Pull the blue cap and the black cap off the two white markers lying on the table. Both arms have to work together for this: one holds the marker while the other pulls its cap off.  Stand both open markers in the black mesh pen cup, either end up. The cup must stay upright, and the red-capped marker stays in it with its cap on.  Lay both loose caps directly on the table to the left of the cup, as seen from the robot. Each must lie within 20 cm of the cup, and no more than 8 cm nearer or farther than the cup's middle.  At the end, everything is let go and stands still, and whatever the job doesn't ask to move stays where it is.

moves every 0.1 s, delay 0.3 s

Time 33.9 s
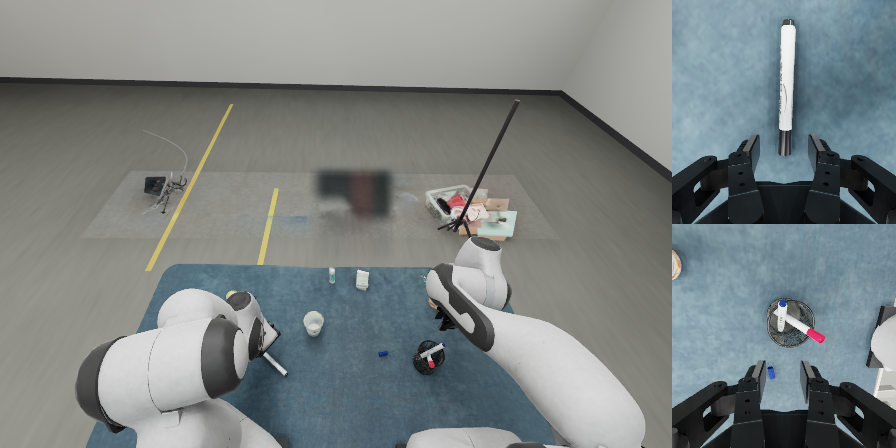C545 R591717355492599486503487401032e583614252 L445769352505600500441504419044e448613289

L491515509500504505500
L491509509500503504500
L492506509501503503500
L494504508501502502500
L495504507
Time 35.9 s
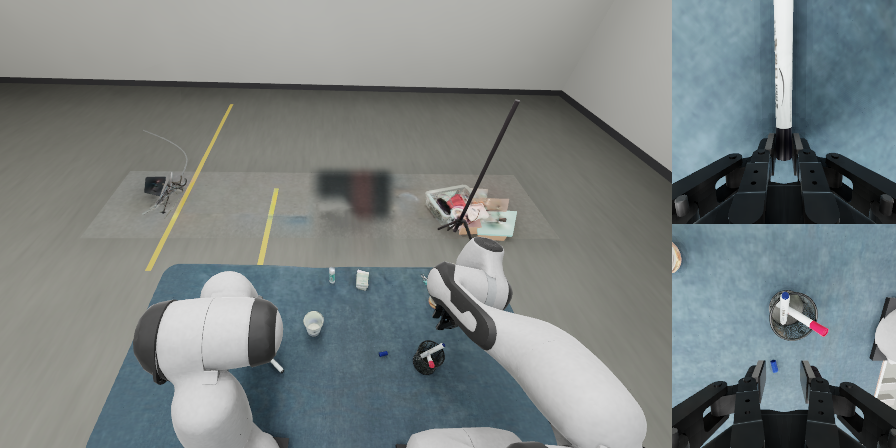C545 R588717356485598488501488401032e584614251 L440770358496600500436497423014e452615296

R483500497505504509500 L526453514498491487490
R483500496505503510500 L535461509497491486490
R483500496505503510500 L544468505496490486490
R483500496504503510500 L550474502495490486490
R483500496504504509505 L554482498494491486490
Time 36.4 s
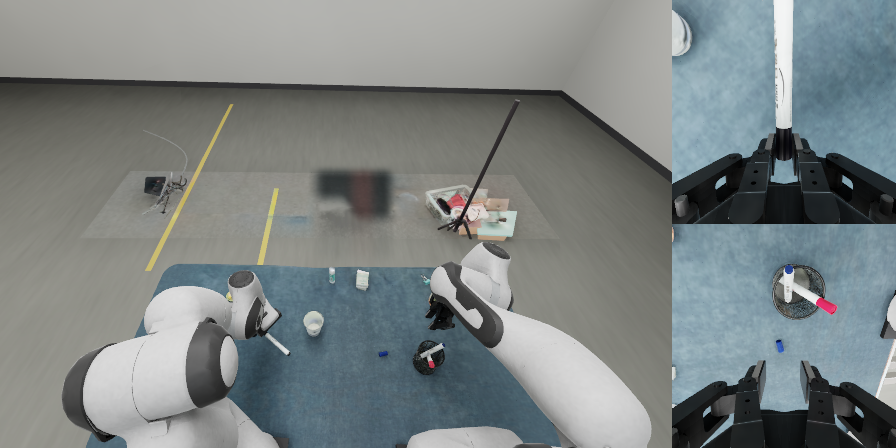C545 R583718357473596492498491400032e585615251 L446756365506600500441503419014e442613283

R483500496504504509505 L555487496494491486490e490502498
R483500496505504509500 L555490495494491487490e493502502
R482500496505503510500 L554492494494491487490
R482500496505503510500 L554493494493491486490
R482500496504503510500 L553493495493491486490
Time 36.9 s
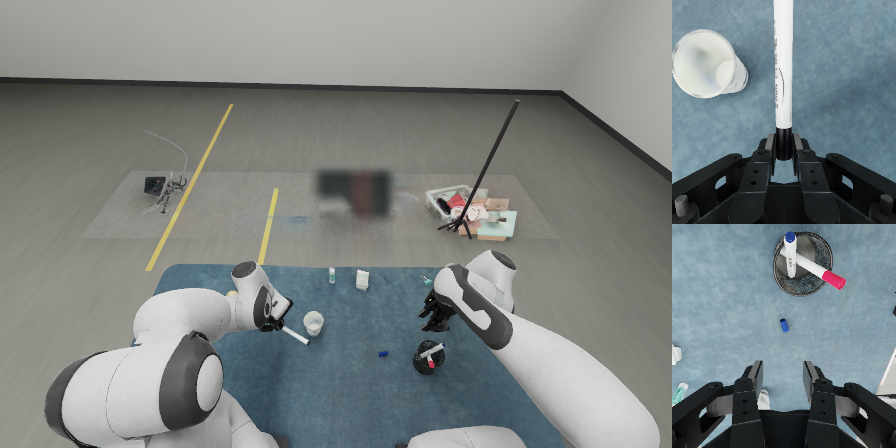C545 R576719357460592498493495400037e587616248 L466751365522597497451509414014e439613280

R482500496504503510500 L552493495493491486490
R482500497504503510500 L552494496493492487490
R483500497504503510500 L550495497493493487490
R483500497504503510500 L550496497493493488490
R482500497504504510500 L550497498493494488490
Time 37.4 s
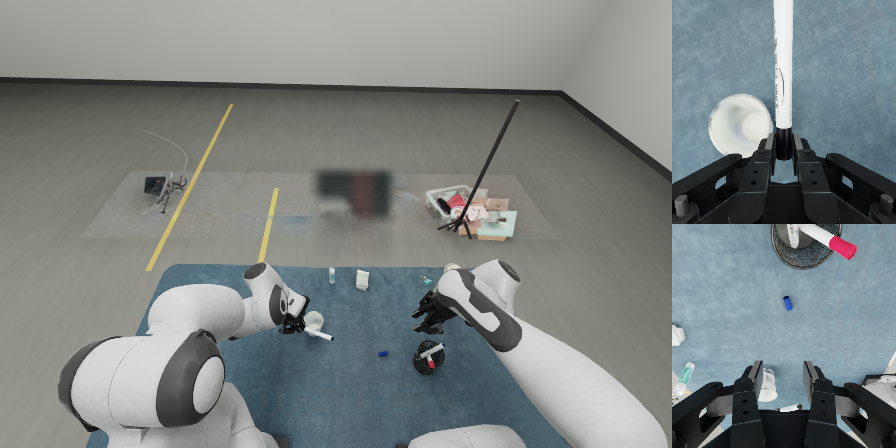C545 R570719356449586503490497401037e589616246 L485750363538592494462510408014e440613284

R482500497504503510500 L549498498493494488490
R482500496504503510500 L549498499493495488490
R482500496504503510500 L550498499493495488490
R482499497504503510500 L549498500493495489490
R485499497503503508500 L548498500493496489490
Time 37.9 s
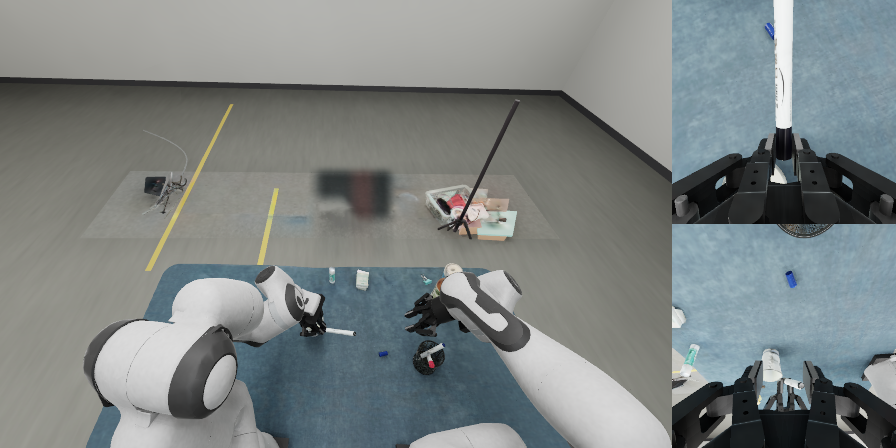C545 R565720356439579507486498401037e591617246 L501749362551586492472508404014e445613288

R487499497503502506500 L545499501494496490490
R490499497503501505500 L539499502495497491490
R492498497503501504500 L533499503496498493490
R493498497502500503500 L527499503497498493490
R495498497e498501494 L524498503497499494490
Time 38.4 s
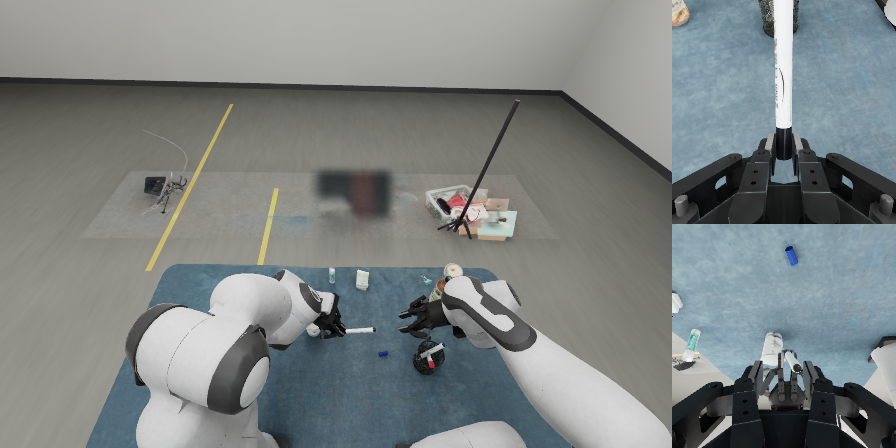C545 R560721356432572511482499402037e593617245 L519749360562578489479503402014e457614292

R496498497 L521498502497499494490
R496498497 L519498501498499495490
R497499497 L518498500498499495490
R497499497 L518498499498500495490
R498499497 L518497499498500495490
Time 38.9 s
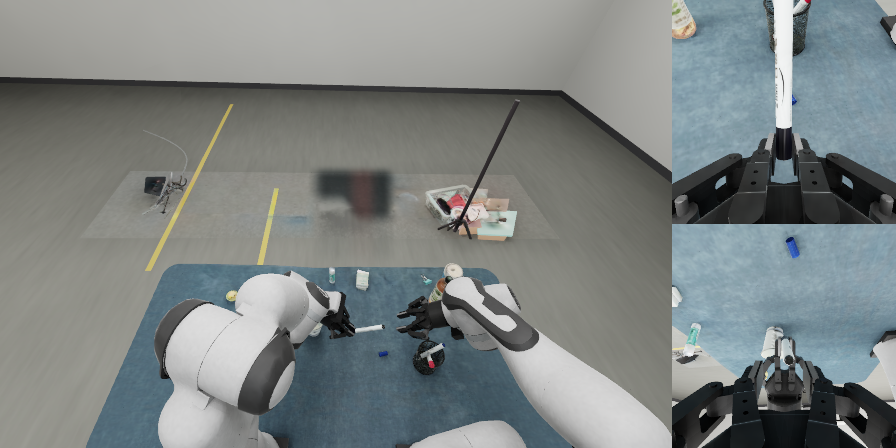C545 R560720356430571512482499402037e594618245 L524749361566575489482501402014e465614293

R500499498 L517497500499500495490
L514498501499500496490
L511498500499500497490
L509498500
L509497500500500497490
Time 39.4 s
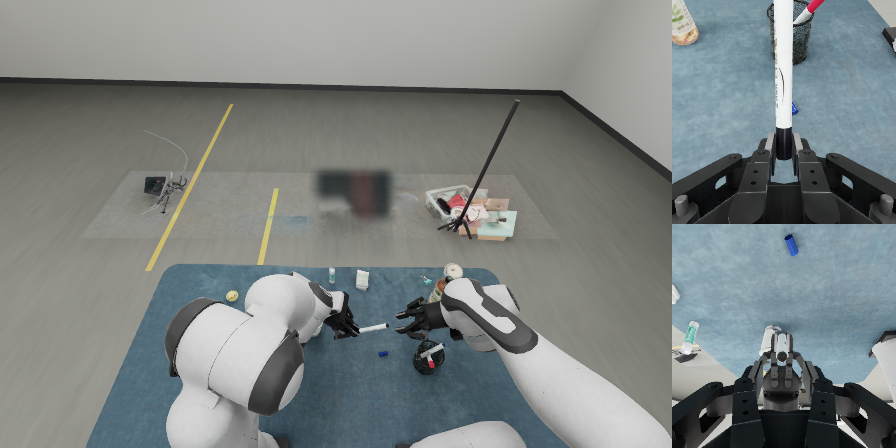C545 R559720356430571512482500402037e593618244 L528749361568573488483500401014e468615293

L509497500500500497490
L509497500500500497490
L507497500
L504499500
hold
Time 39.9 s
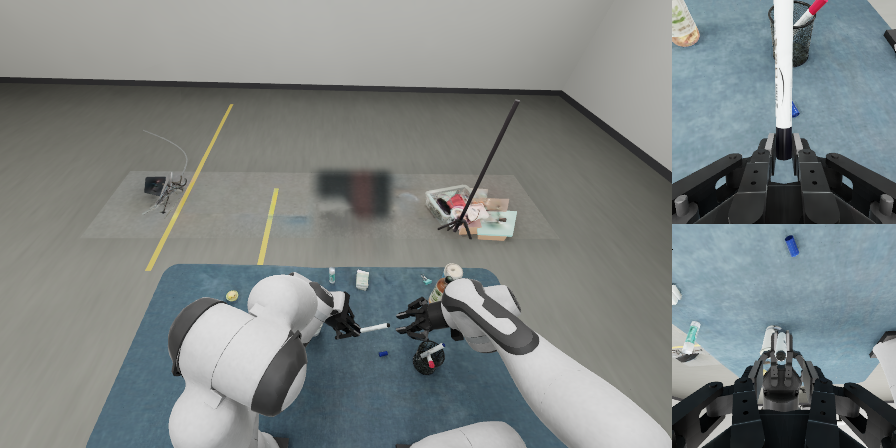C545 R559720356430571513482500402037e593618243 L530749361569572488483500401014e469615293

hold
hold
hold
hold
hold
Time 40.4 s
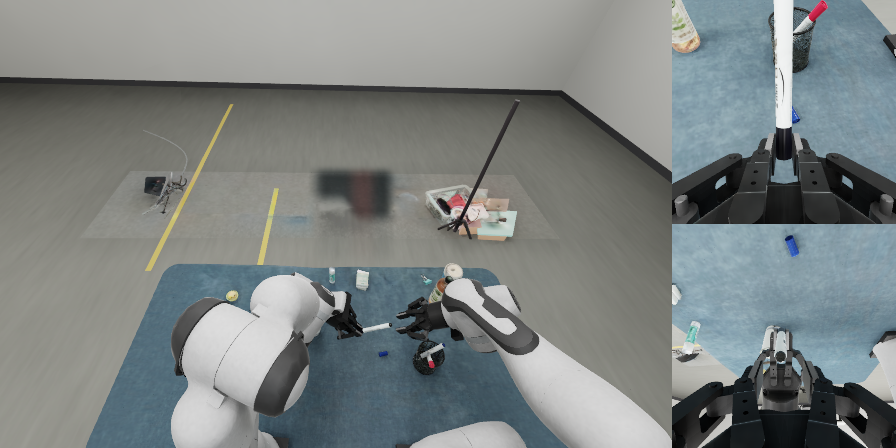C545 R559720356430571513482500402037e593618244 L530748361569571488483500401014e469615293

R492510502500500501500
R484519504500499502500
R478527506500498502500
R478534508500498501500
R484531509
R490525508
R498516507
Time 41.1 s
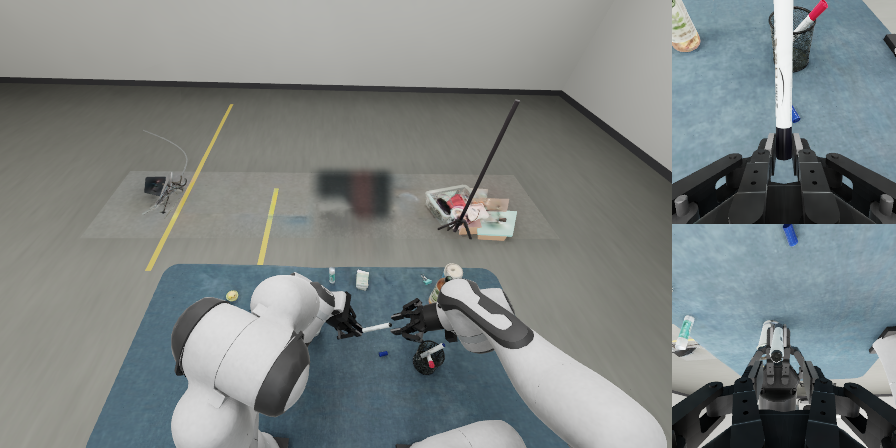C545 R553724355427567512484500401037e593617248 L530749361569571488483500401014e469615293

R502508508
R504503508
R504501508
R504501508502501499463
R503501508501501499463
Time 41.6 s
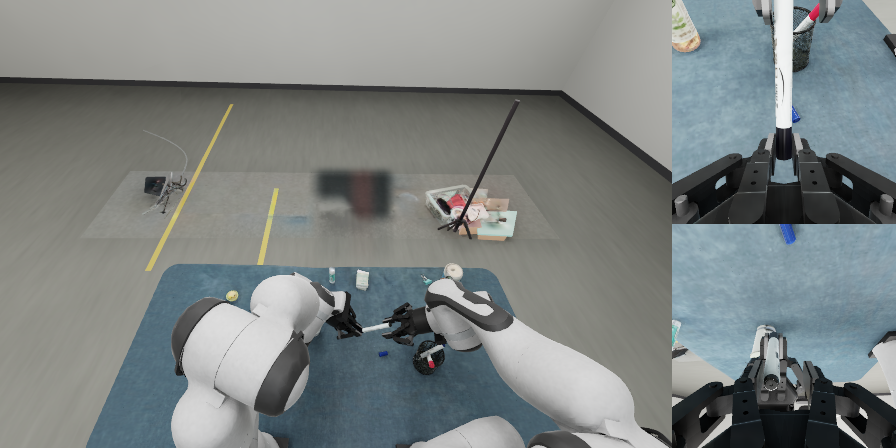C545 R550730355427568510485499401037e593615256 L530749361569571488483500401014e469615293

R503501507501501499466
R501501504500501499475
R500502501500500499484
R500502500499500499486
R502500499499500500486 L497502501
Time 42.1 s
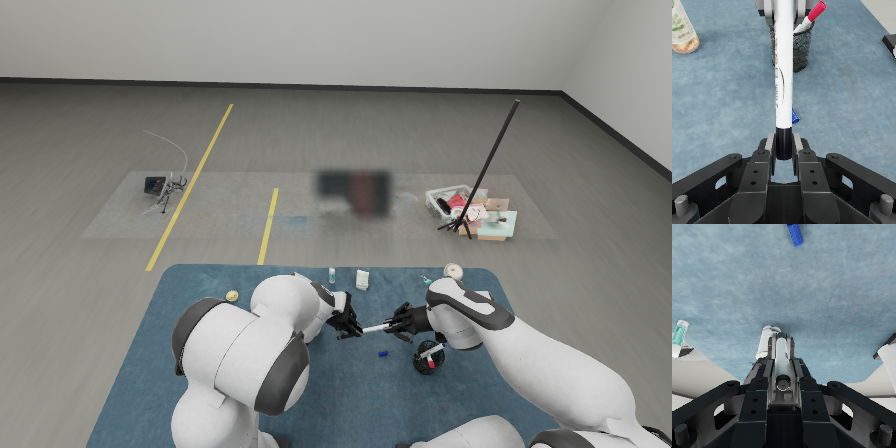C545 R551730358428568512484500401014e593615256 L530748361569571488483500402014e469615293

R503499498499500500486 L495505501
R505497498 L490509502
R508495498 L486513502
R510493497 L482517503
R513490497 L478521504
R516487497 L474525505
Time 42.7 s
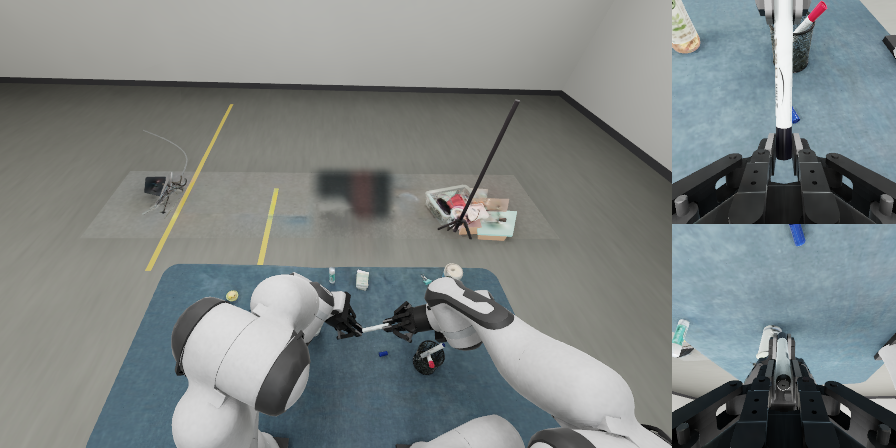C545 R550730358428568512484501401014e593615256 L530749361571570488483500401014e470616294

R519484497 L470529507501500504490
R522481497e495504478 L466532509502500506490
R525478497e495504475 L463534510502500507490
R524479494498501497490 L481524502501500506490
R519478491497499495490 L498515496501501506490
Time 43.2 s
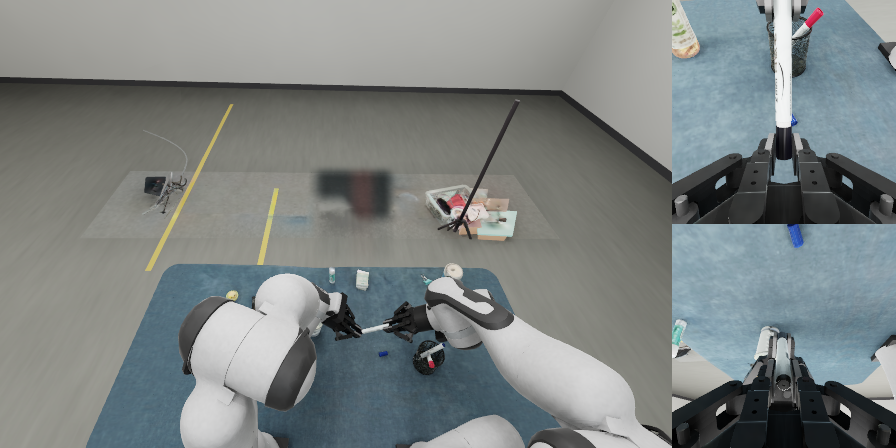C545 R552728358428568511486501401014e593615255 L526752361572568488483500401014e473617295

R518477490495496489490 L516510487502501509490
R519475491493495484490 L527509481504501513490
R523476492492494480490 L533509476504499517490
R526477492491494478490 L536506472504498518490
R528479493491494477490 L535505470504498518490
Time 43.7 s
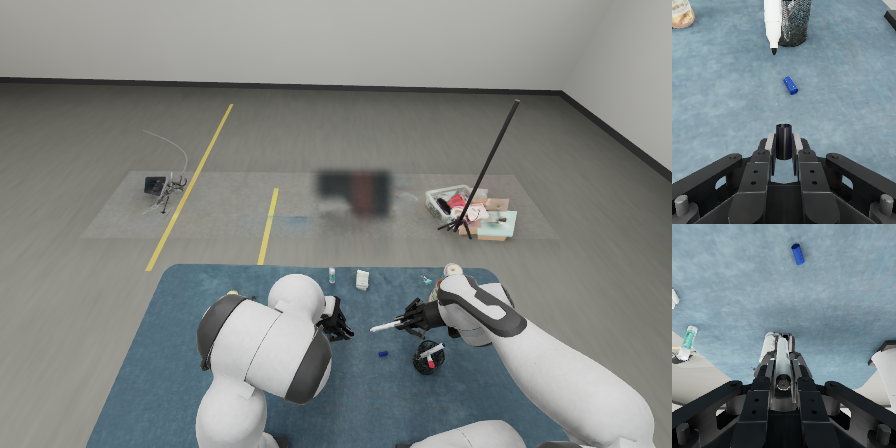C545 R561723357436576507489500401014e591616251 L525759360564576489481501402014e479618295

R531481493490495476490 L532504471504497518490
R532484494490495476490 L529504472504497518490
R534485494490495476490 L528503474505498518490
R535488496489495475490 L529503476505498518490
R535490497489496476490 L528502479506498517490
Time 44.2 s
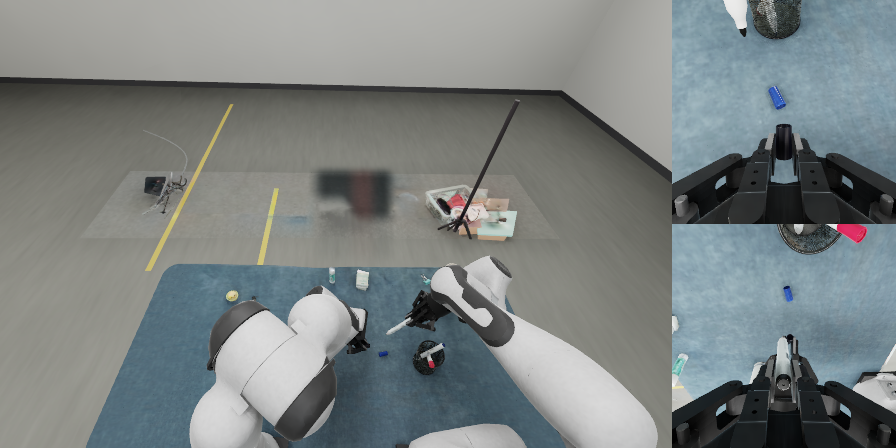C545 R569718357456590497497495400014e587615249 L538761351548587492482501402014e482618288

R528492498491498481490 L522502487505498513490
R526493498492498484490 L518504491505498512490
R524494497492499485490 L514505494505498511490
R524493497493499486490 L513505496505498511490
R522493497493500487490 L513504496505498510490
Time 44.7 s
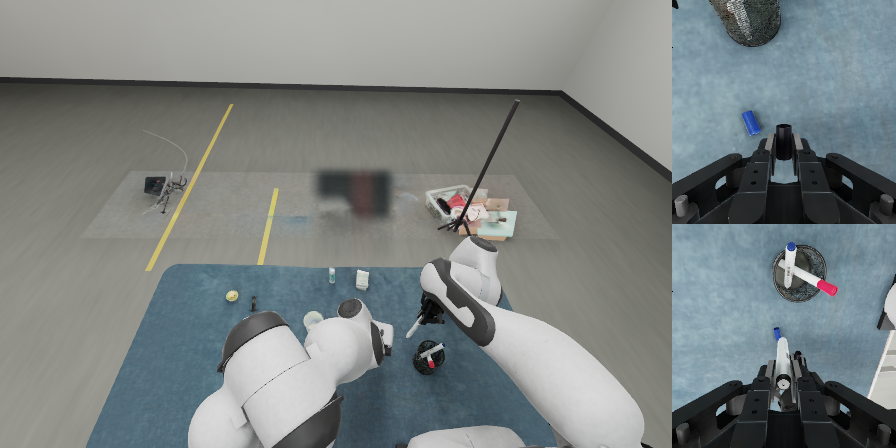C545 R577715358479597487503488401014e584614252 L548762342533594495481501402014e486619283

R519492497494501489490 L511504498505498508490
R518492496495501490490 L510503500505498507490e511505491
R518492496495502490490 L508502501505498506490
R518492496496502490490 L508502501505498506490
R517492496496502490490 L509501500505499506490
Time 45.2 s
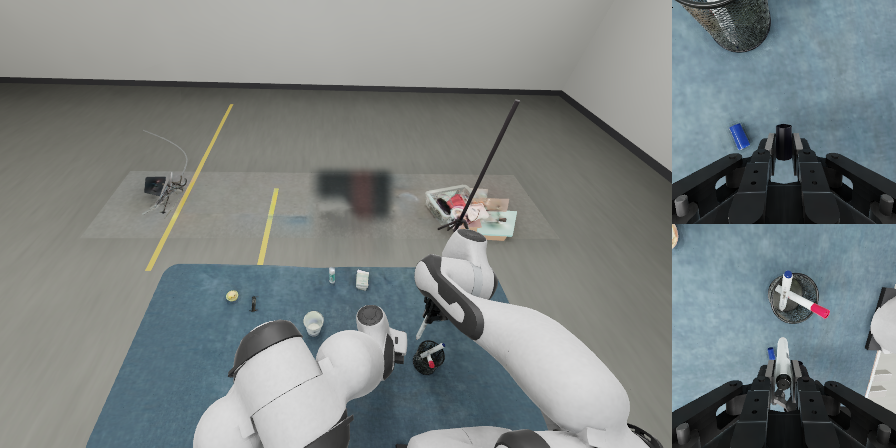C545 R582715358490598482506482402014e583613256 L552763338524597496482500402014e489620279

R515492496496502491490 L509502500505499505490
R513492495497502493490 L507502501504499504490
R512492495497503494490 L504501503504499503490
R511493495497503495490 L502501505504499502490
R511492495498503495490 L501500505503499502490
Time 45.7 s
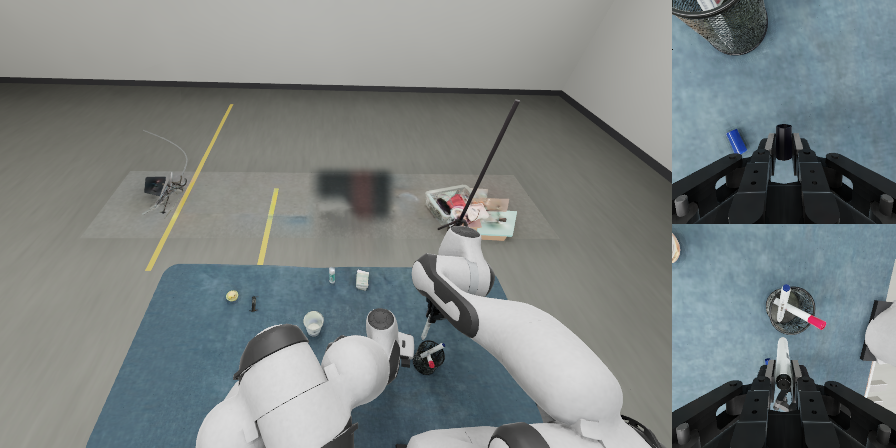C545 R584715359496598480507480402014e582613258 L554763337519598497482501402014e491621278

R510492495498503495490 L502499505503499502490
R508493496498503496490 L502499504503499501490
R505495497499502497490 L502500502
R502497498
R501499498
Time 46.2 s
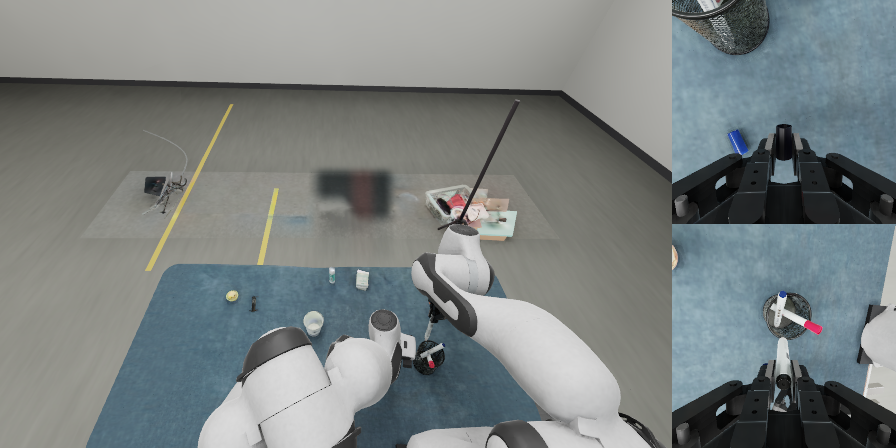C545 R586714358499598478504478403014e581613259 L555763338517598499482502402014e492621277

hold
hold
hold
hold
hold
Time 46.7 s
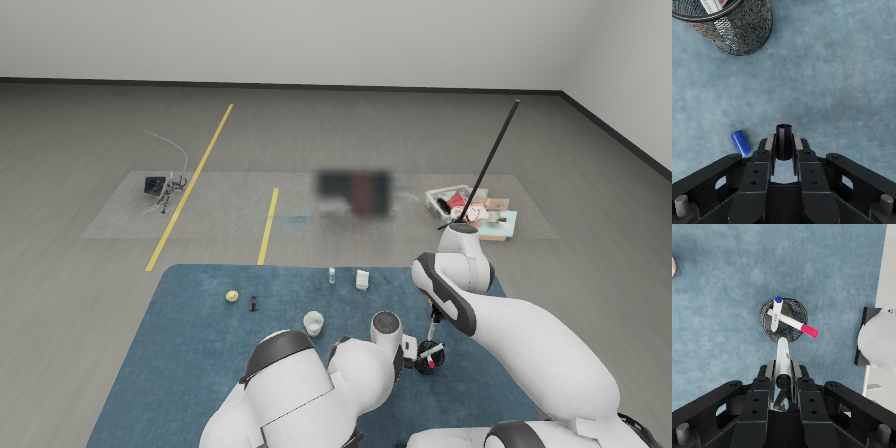C545 R587713358501597478503478403014e581613258 L555764338517599501483504402014e493622276

hold
hold
hold
R499501498
R499502499
R499502499
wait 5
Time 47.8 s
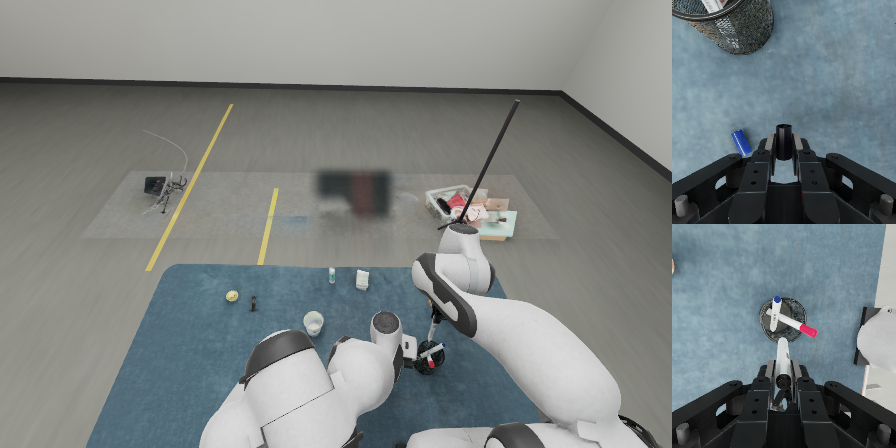C545 R587713357501597477503477403014e581613258 L555764338517599501483504402014e493622276

R500509499 L500503499
R499518497 L500507500
R499532495 L499513500
R500543493 L499519501
R500537495 L498518503
R501541494 L499520504
R503543495 L501521505
R503538498 L503519505
R504539497 L504519505
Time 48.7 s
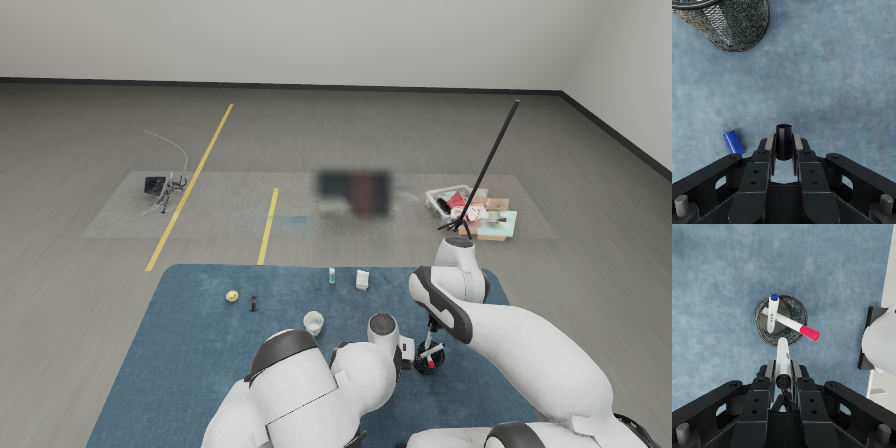C545 R586724353501597477504477403014e581613259 L554767337518598500484503401014e495623277

R504536498 L504517506
R504534499 L504516505
R504528500 L504514506
R504525500 L503512505
R504521501 L503510505
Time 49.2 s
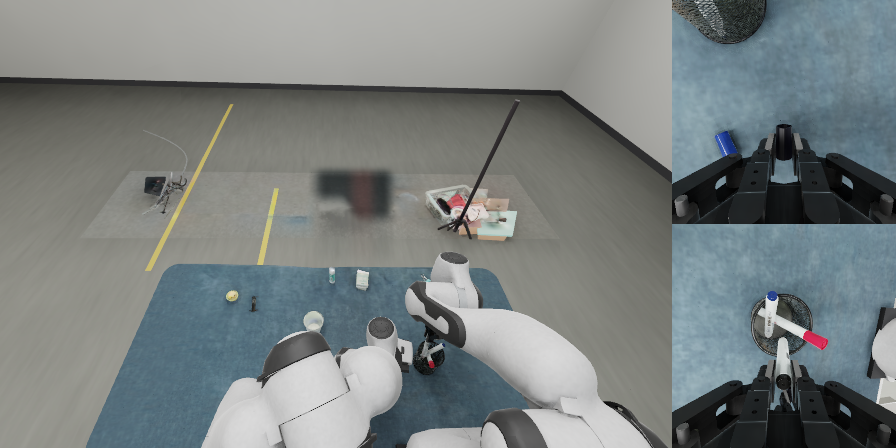C545 R586737350501597477504477403014e581613263 L554772337518598500484503401014e499625277

R505519502 L503509505
R505517502 L504508505
R505516503 L504508504
R504514503 L504507504
R504514503 L503507504
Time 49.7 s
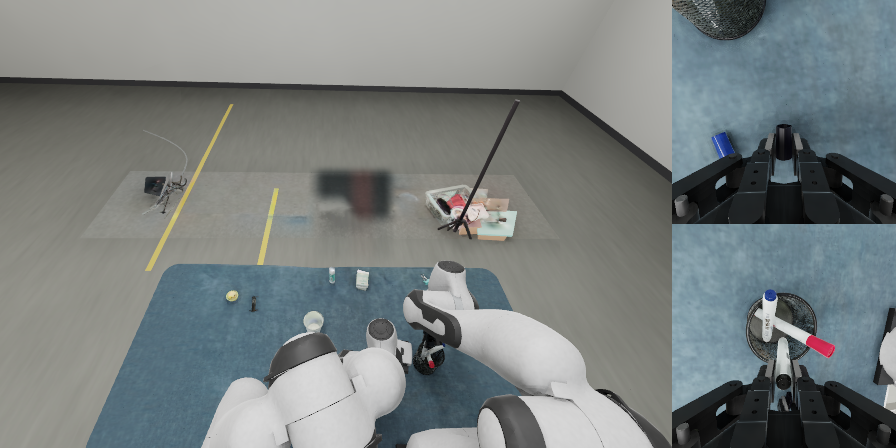C545 R586743349500597477504477403014e581612266 L554774337518598500484503401014e501627277

R504514503 L503507504
R504512503 L503506504
R505510503 L503506504
R505508504 L502504503
R505507505 L501503502
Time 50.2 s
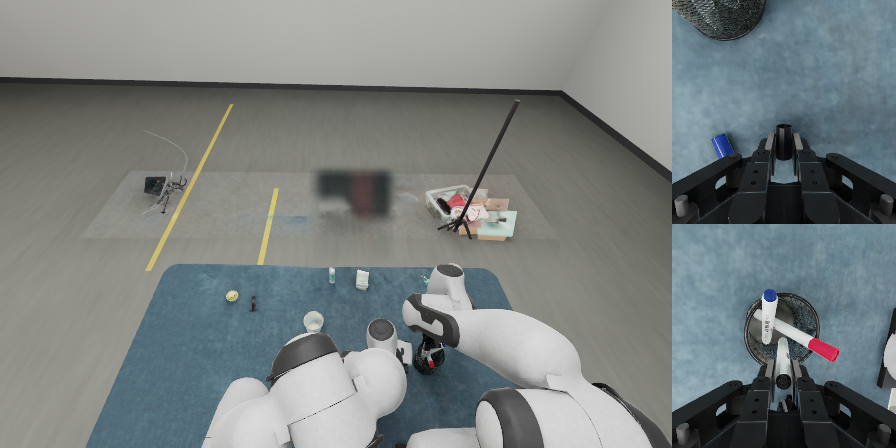C545 R586746348501597477504477403014e581612268 L554774338518598500484503401014e502628277

R504506505
R504506505
R504505504
R503504503 L500498499
R502502502 L500498499
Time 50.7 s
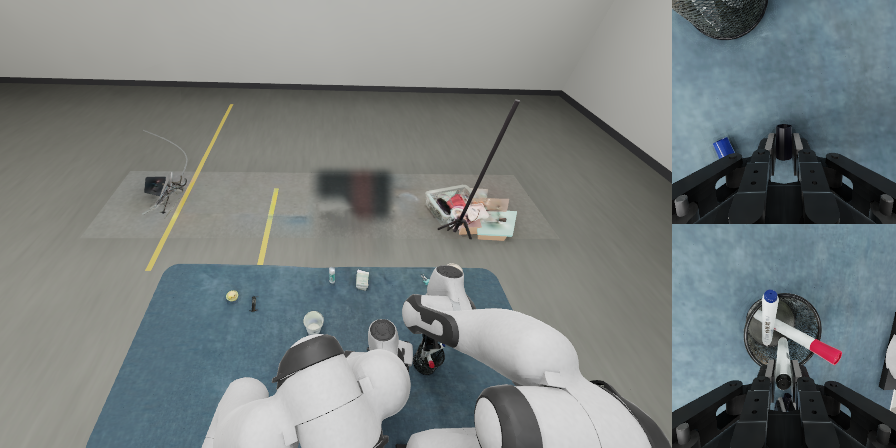C545 R586747349501597478503478403014e581612269 L555776339517599501483504402014e504629277

R501500502 L500498499
R500498502 L500498499
R500497502 L500498499
R500497502 L500498499
R500498501 L500498499
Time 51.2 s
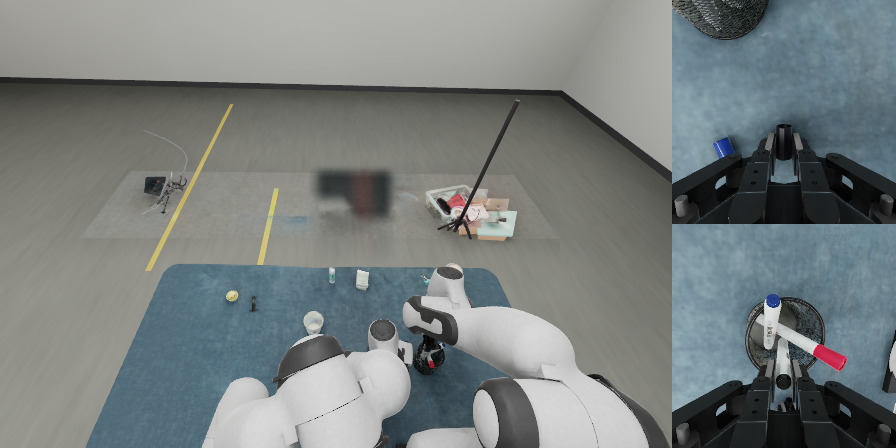C545 R587749349501597478503478403014e581612271 L555776339517599501483504402014e504629277

L500498499
L500498499
L500498499
L499498499
hold
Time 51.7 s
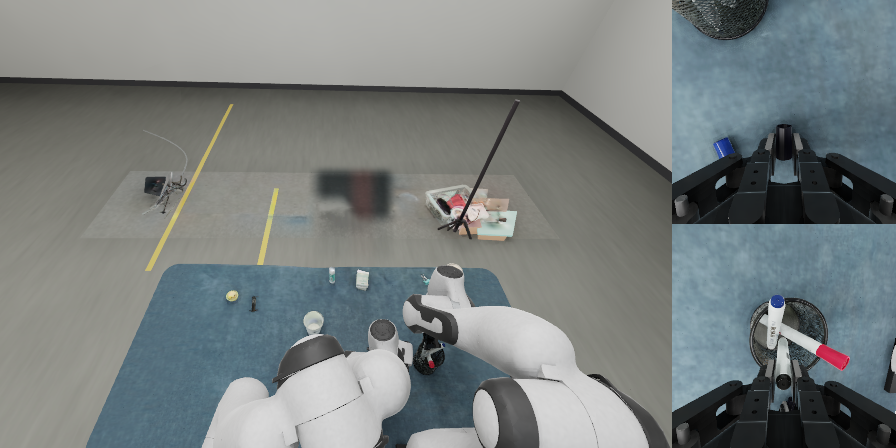C545 R587748350501598478503478402014e581612271 L555776339517599501483504402014e504629277

hold
L498500499
L497500499
L497501499
L498500499
L498500499
hold
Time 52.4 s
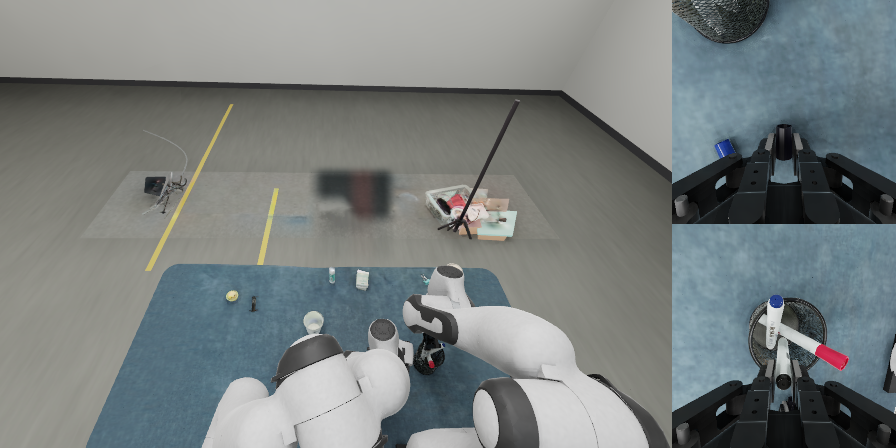C545 R587748349501597478503478403014e581612271 L555776338518598501483504402014e503629278

hold
hold
R500499500500500500518 L500500501500500500518
R500499500500500500518 L500500501500500500518
R500500500500500500518 L500500501500500501518
R500500500500500500510 L500500501500500501509
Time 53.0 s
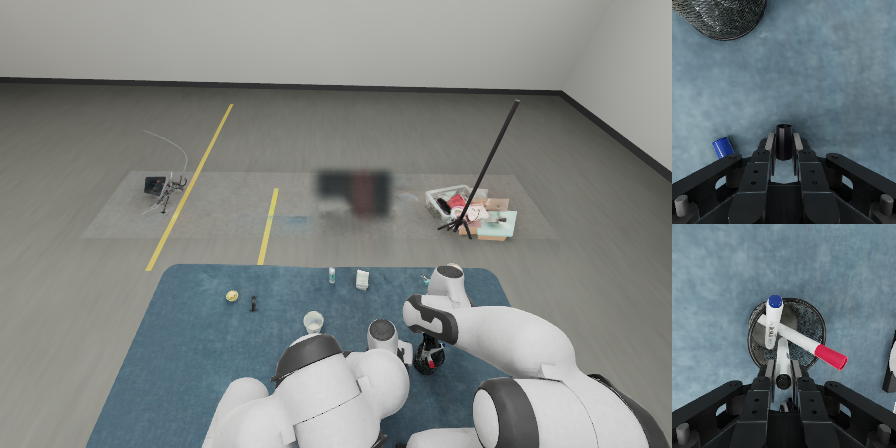C545 R587748349501597478503477403014e581612271 L555776338517598501483504402014e503628278

R499491502 L498490501
R499483504 L497480500
R499468507 L493464498500499500508
R499455510 L489451494499499499508
R498447511502500501518 L482444491497498499521
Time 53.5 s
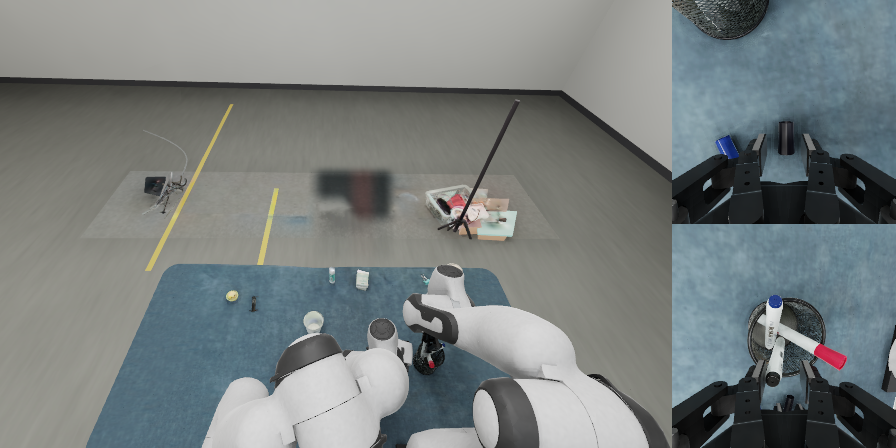C545 R587747350501597477503477403032e581612269 L554774340517599502482505402032e500627278

R498443512502500501518 L479444488496498498515
R497459507502500501515 L482458485495498498512
R496460507501500501524 L479460482494498497519
R495460507501500501518 L476458483494499497515
R495462507500500501533 L477458486495498497530e394493543
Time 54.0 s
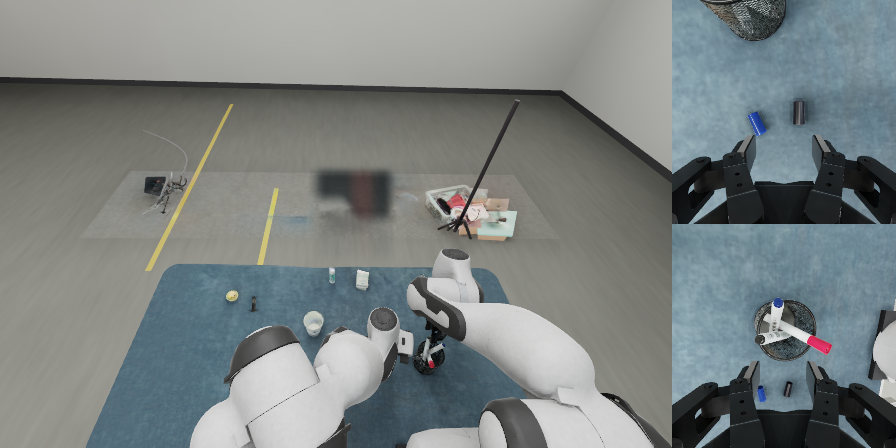C545 R588729354501597477503477403051e581613263 L548755342515599505482508402055e480617281

R495465508501500501525 L477455491496498497523e400498531
R494477505501500501516 L484461496496497495514
R494488502501500501508 L491473497497497496506
R494496500 L495487496498498498500
R494500499 L496497496
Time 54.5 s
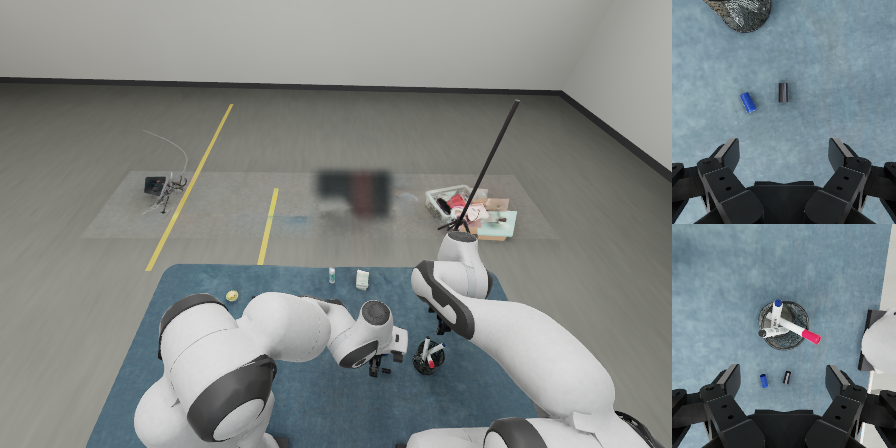C545 R588717357502597478503478403085e581613259 L542744339517599502482505402085e455613291

R494500499 L497501498500498503500
R494500499 L497501501500498503500
R494500499 L497500503501498503500
R495500499 L497500505
R496500499 L499500505
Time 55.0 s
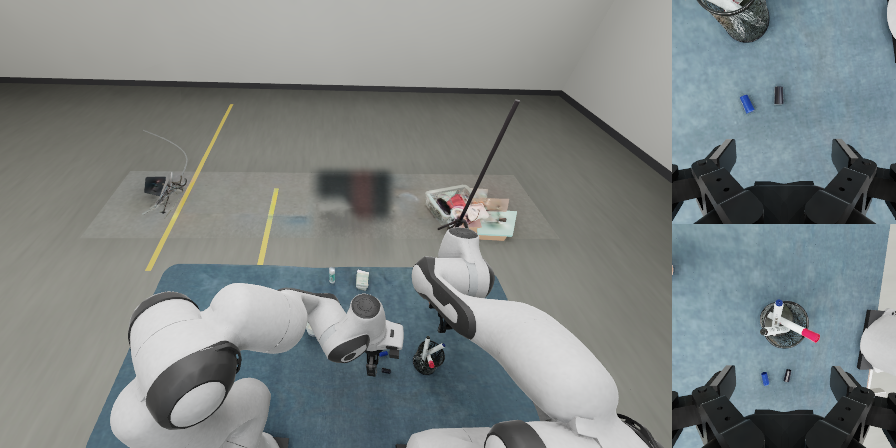C545 R588716357502597478503478403085e581613258 L541742337519598500483503402085e446614292

R497500499 L500500505
L501500504
L502500503
L502499502
hold
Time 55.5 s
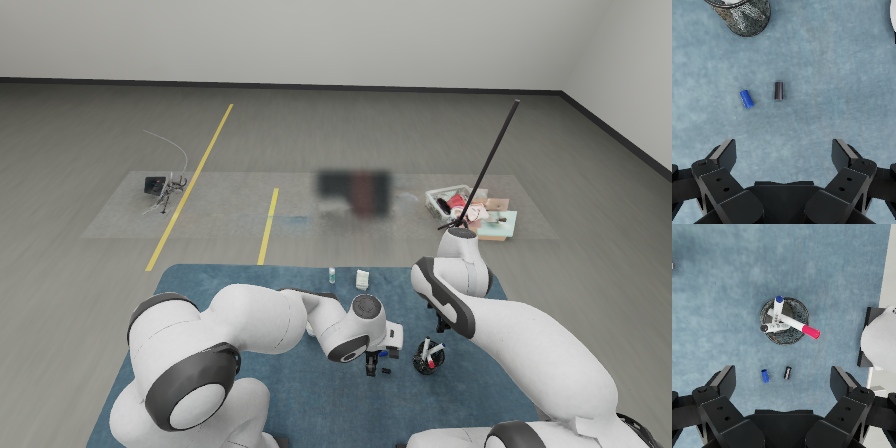C545 R587716357501598478503478403085e581613258 L540742337517598501484504401085e446614292

hold
hold
hold
hold
hold
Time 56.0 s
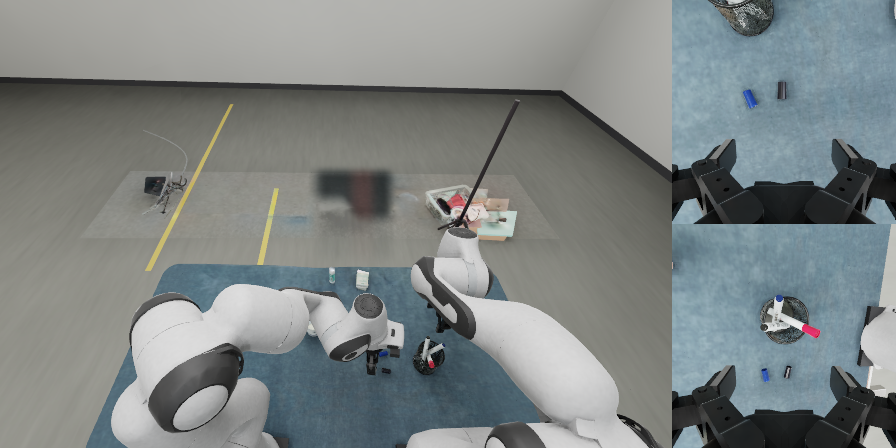C545 R586716357501598478503478402085e581613258 L541742338517599501484504401085e447614292

hold
hold
hold
hold
hold
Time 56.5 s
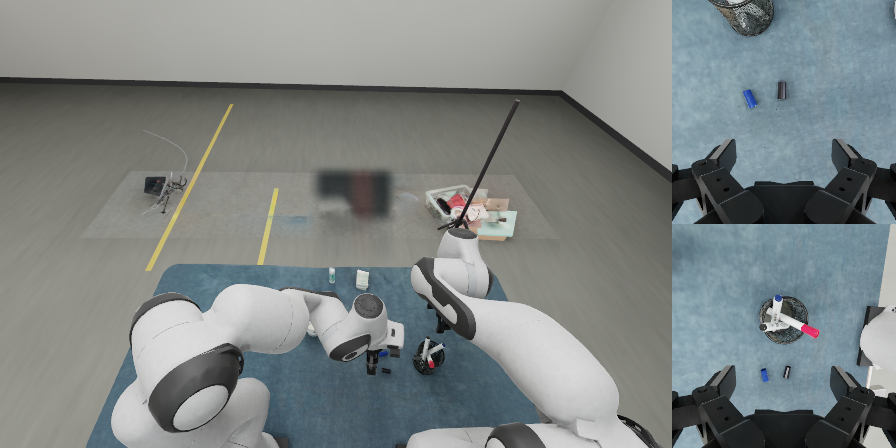C545 R586716356501598478503478403085e581613258 L541742338517599501484504401085e447614292

hold
hold
hold
hold
hold
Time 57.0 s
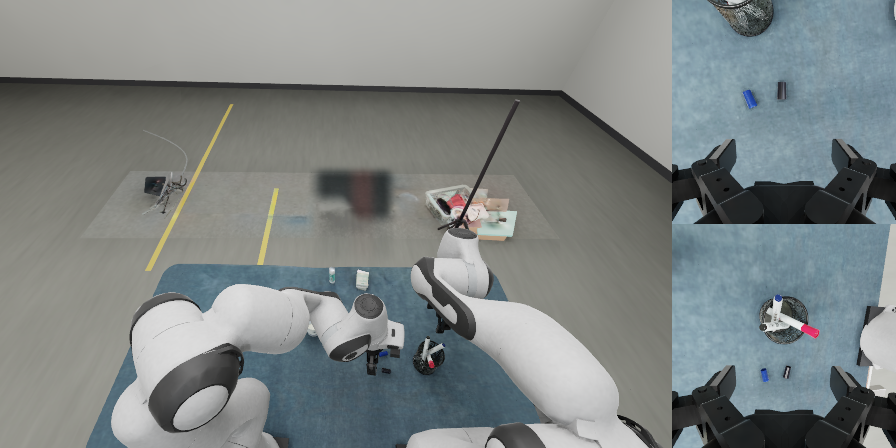C545 R586716356501598478503478403085e581613258 L541742338517599501484504401085e447614292

done
